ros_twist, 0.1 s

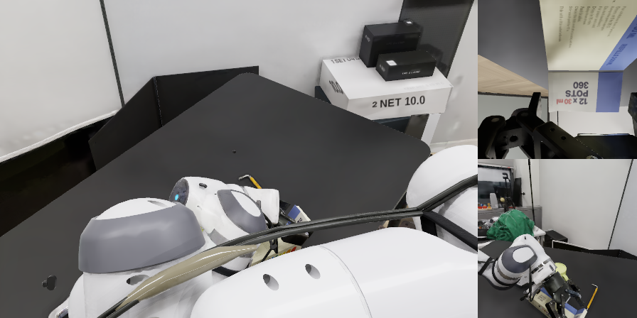R 350 -268 70, -33 -71 -62, 91 -42 0, 88. Camera 58 344 851, 45 -59 -67, -80 -60 0

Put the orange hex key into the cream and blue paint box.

twist: {linear: {x: 0.000, y: 0.000, z: 0.000}, angular: {x: 0.00, y: 0.00, z: 0.00}}
gripper: {position: 0.088}
